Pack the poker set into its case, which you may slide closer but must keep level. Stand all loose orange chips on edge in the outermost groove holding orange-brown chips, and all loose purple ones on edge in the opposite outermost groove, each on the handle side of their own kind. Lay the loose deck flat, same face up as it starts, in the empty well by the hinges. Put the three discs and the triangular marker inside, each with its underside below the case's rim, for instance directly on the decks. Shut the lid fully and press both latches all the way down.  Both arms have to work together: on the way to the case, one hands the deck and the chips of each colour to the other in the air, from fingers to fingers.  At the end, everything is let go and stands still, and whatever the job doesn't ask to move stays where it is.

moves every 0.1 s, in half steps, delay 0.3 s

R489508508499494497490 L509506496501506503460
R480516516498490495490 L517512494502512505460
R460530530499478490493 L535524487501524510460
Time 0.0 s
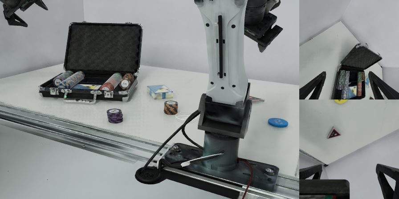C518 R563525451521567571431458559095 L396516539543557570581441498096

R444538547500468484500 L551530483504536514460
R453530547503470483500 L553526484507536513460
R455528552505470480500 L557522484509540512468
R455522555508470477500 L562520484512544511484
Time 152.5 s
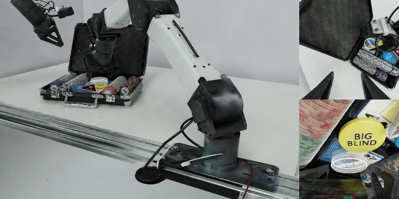C518 R456569514477581554408500461070 L421535530551578535534519408062

R501456498 L507468561499486497500
R501444498 L504470562496490495500
R501436498 L502474558494496490500
R501432498 L507476550490504485500
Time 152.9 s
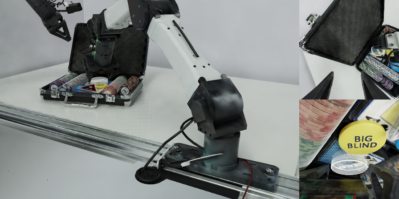C518 R456569514477581553408500461069 L424532538547580538539519410062

R520426481501486503495 L505480540487512481500
R538416464503474504495 L508478534488518480500
R543412460503472506494 L510478524492518482500
R552388465510466510500 L510480519491522479500
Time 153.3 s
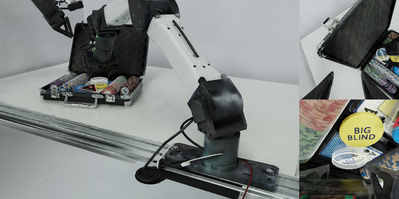C518 R456566514477582553408500460068 L424531546549580533543511410062

R557376477518462517500 L509482517489526475500
R551394474515464513500 L506482517490524476500
R555408464515460513500 L504486518487526474500
R553418459517456514500 L507484513486530472500
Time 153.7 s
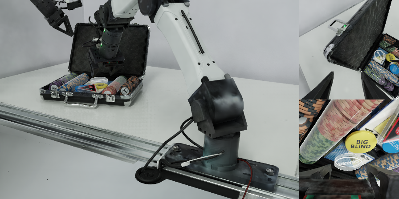C518 R462560505468583546415496447062 L424531550558578523537500407062

R548434456515460513500 L508482511488528473500
R551438450518460517500 L503484511487530470500
R554440452523460520500 L503484506485532469500
R552448451521462519500 L503482506487530470500
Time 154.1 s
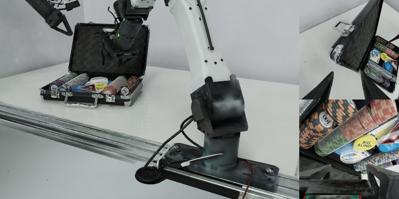C518 R472554498457581540425493434062 L423532554568573511528487405062

R554454452526462519500 L502484505487528470500
R551460453529462521500 L500484500484528471500
R555470444528462523500 L499482502485528469500
R557474443528462523500 L501482503484528471500
